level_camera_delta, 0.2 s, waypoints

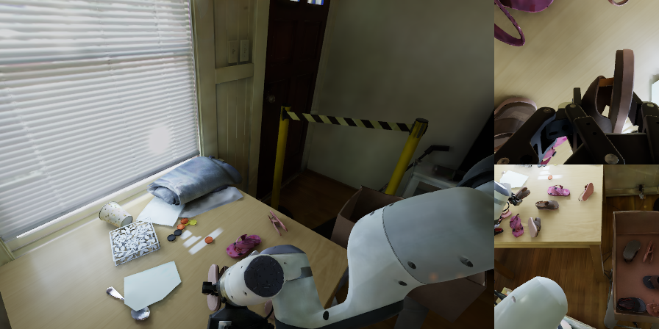R -56 685 407, -29 86 42, -96 -26 -12, 46. Camera 754, 2 52 85, 100 -3 0

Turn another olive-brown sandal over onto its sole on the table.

R501488511515480483460
